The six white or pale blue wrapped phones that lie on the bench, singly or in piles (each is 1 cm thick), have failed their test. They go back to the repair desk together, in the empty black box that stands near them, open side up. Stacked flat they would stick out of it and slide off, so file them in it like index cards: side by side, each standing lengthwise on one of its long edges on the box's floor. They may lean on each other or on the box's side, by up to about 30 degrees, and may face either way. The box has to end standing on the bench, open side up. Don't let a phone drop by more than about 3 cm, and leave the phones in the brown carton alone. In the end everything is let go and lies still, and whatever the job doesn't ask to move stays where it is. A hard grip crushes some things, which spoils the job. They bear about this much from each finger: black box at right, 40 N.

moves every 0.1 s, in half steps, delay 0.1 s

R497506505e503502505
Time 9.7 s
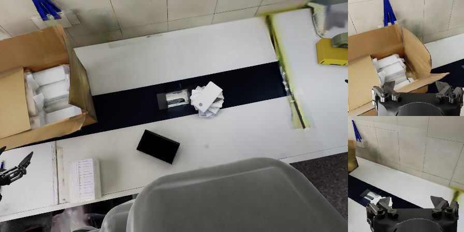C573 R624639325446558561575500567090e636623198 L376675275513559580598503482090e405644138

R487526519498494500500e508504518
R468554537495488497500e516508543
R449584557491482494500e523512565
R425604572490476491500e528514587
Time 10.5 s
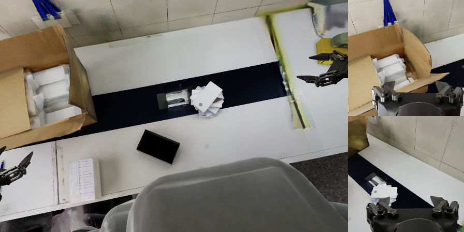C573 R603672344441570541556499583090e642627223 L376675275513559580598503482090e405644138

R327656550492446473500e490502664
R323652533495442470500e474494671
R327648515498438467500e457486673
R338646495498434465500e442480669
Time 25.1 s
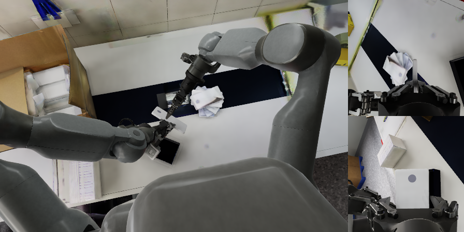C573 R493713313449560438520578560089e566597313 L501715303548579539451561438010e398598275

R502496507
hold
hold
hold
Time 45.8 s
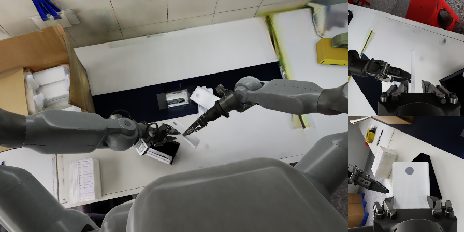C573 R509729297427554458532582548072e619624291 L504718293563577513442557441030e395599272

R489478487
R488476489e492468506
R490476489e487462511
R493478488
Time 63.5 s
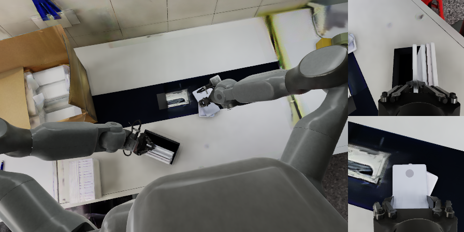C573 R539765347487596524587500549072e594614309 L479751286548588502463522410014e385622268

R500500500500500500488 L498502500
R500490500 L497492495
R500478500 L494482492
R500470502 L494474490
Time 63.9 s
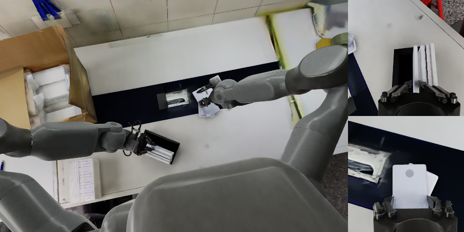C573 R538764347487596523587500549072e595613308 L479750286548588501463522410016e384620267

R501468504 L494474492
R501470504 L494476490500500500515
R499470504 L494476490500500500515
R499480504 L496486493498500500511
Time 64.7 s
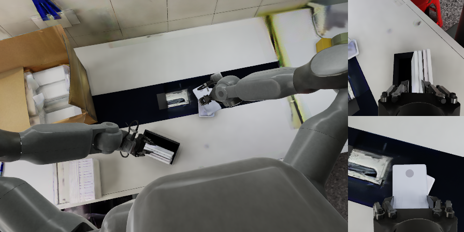C573 R538757347487596524587500549072e597609306 L478744284548588501462522410030e382617264

hold
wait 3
L504496507505502497500e500496500
L515484522517510490500e500490498
L531468534531522481500e500480498
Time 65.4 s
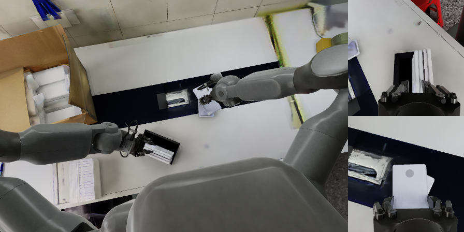C573 R538757347487596524587500549072e597609306 L478744285550587503461525411030e382616264

L544450529537532474500e501474496
L550436512534538469500e503470497
L551430494531538466500e503468495
L541434475524536469500e503470495
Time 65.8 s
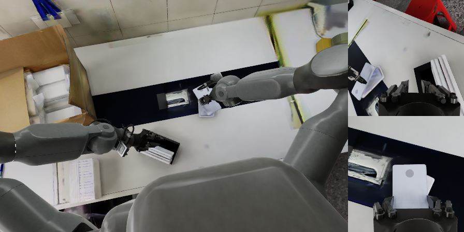C573 R538757347487596524587500549072e597609306 L489731290571570509451558435030e382611263

L529446464516530477500e503474497
L517466473508520485500e502482499
L508486485503508495500e502492500
hold
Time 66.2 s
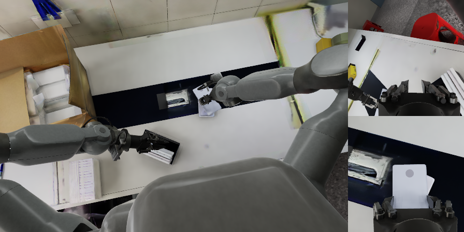C573 R538757347487596524587500549072e597609306 L492723284579561503449568447030e382607262

hold
hold
hold
R481504467492498508490e514508495
R430506384471496528490e542528479
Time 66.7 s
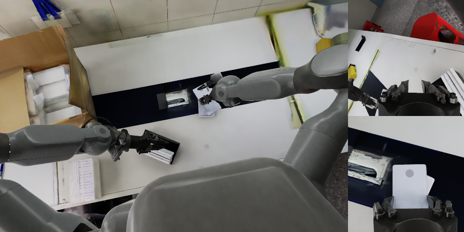C573 R537757346485596522587502549072e600611305 L492723284579561503449568447030e382607262

R372486291446494551490e576552459
R343438243432492566490e597564440
R352386257436494569490e599562424
R385366315450498560490e585550424
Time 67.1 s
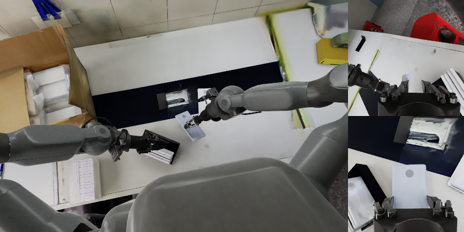C573 R513749306453587486575548545072e611618298 L492723284579561503449568447030e382607262

R433398389468500539490e557532444
R476454457486500517490e525514473
R494488492
hold
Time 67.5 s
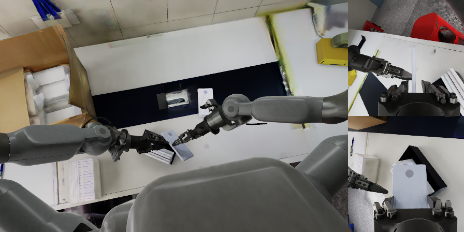C573 R501733286435570470561572534072e621623289 L492723284579561503449568447030e382607262

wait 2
R493492494
R486486490
R480482489
R478480490e484478515
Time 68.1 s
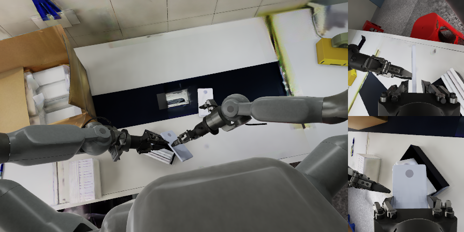C573 R500731285435570470561572533072e621623289 L492723284579561503449568447030e382607262

R480480491e483474518
R482480487
R489488493
R495496497
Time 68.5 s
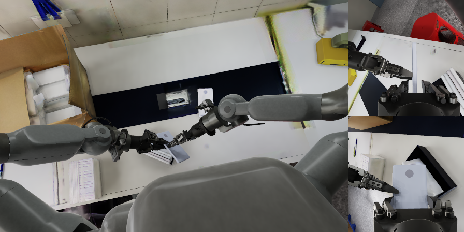C573 R496728284435569470561572533072e618620292 L492723284579561503449568447030e382607262

hold
hold
L500500500500500500470
L500500500500500500470
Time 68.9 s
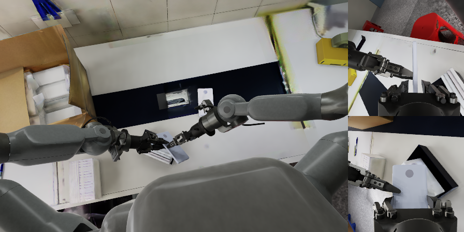C573 R496728283435569470561572533072e618620292 L492723284579561503449568447025e382607262

L500500500500500500480
L500498500500500500491
L500498500500500500491
L500500500498500500491
R500500500500500500518
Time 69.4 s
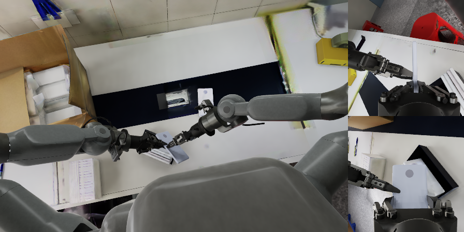C573 R496728283435569470561572533072e618620292 L492723284579561503449568447010e382607262

R500500500500500500518
R504496501500500500515
R506492501500500500505
R511484505e503474495
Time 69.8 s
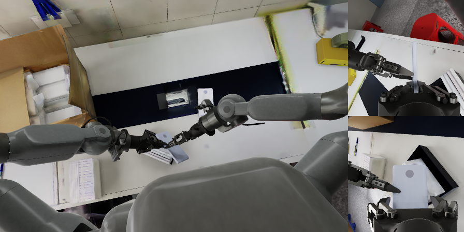C573 R496727284434569470561572534089e618619291 L492723284579561503449568447010e383607262

R515480506e504468491
R517476506
R515474506
R509484504
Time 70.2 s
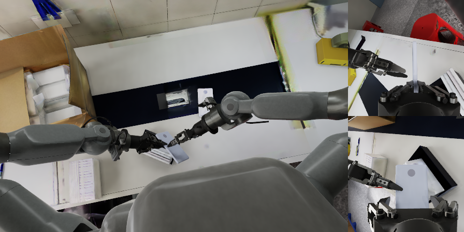C573 R498722285435569470561572534089e619615290 L492723284579561503449568446010e383607262

R503494503e500486498
Re495488503
hold
hold
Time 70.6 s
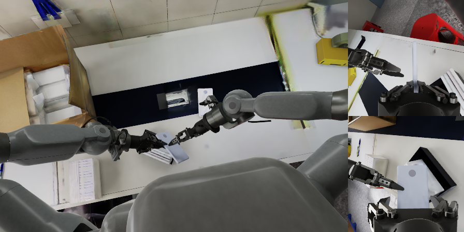C573 R499721285434569470561572533089e620613289 L492723284579561503449568446010e383607262

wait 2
R506518516503504495500e494498507
R523562565509516480500e473494526
R553614626516528461500e443488554
R590650670524538444500e416488574
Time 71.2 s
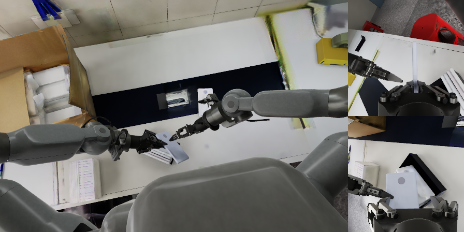C573 R502729295439576479570564531089e616612292 L492723284579561503449568446010e383607262

R622652691529542431500e396490579
R640628685530542429500e386496577
R634590667528538435500e387500567
R613554627523530448500e404502548
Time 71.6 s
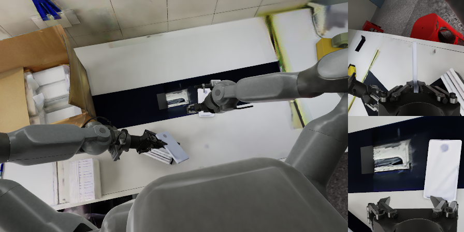C573 R527756332478597511597521512089e599611306 L492723284579561503449568446010e383607262

R568526576516518467500e435502529
R527510531508506485500e470502513
R505504505
hold
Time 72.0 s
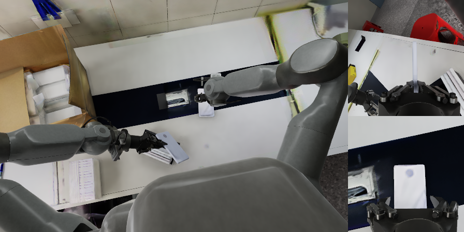C573 R539761346499598521600500501089e587611311 L492723284579561503449568446010e383607262

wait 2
L498504510501496504491e501502502
L492520531499486512491e503506505
L484536550492474523491e504512509
L469550552486464534491e505518514
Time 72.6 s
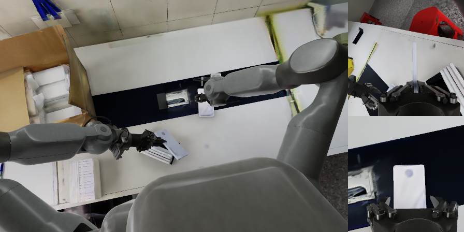C573 R539761346500598521600500501089e587611311 L490728290572569509449561439010e383608263

L459552541478458538491e507520514
L456546512469458536491e507520514
L461536484465462533491e507518514
L468522471469472527491e506516510
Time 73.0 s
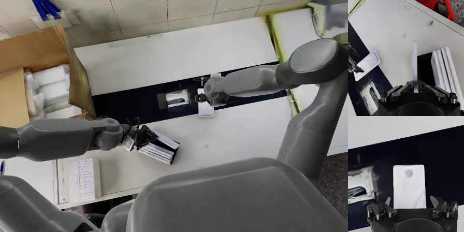C573 R539761346500598521600500501089e587611311 L482737294550586511457536418010e384611265

L484510473480484516491e502510507
L495502488493494504491e501504502
L499500496
hold
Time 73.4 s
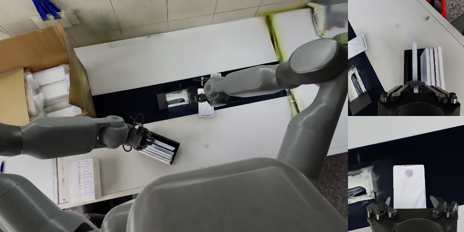C573 R539761346500598521600500501089e587611312 L479739290541591506463522410010e385613267

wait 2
R500510500 L499512498
R500522500 L499522498
R499522498e524540496 L499530498
R497516497e535542492 L498530500
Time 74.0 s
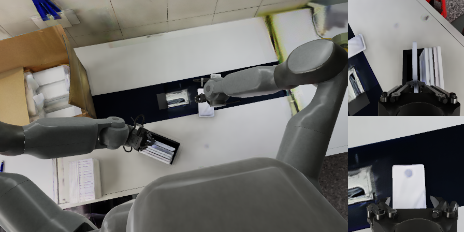C573 R539764346500598522600499502089e587613312 L479741290541591505463522410010e385614268

R497514497 L498530500
R499514498 L498530500
R498508500e523526491 L498520500
R498506500e528530488 L498518500
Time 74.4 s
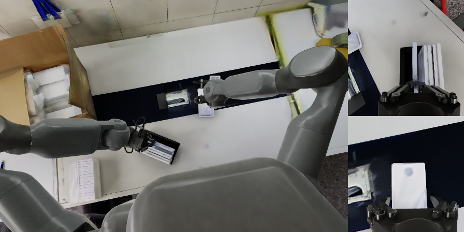C573 R539766346500598521600499502089e591619311 L479747290541591505463522410010e387618269

R499508498 L498520501
R500508498 L498520500
R500502500500500500470 L496516499
R498498501500500500470e521520489 L499514498
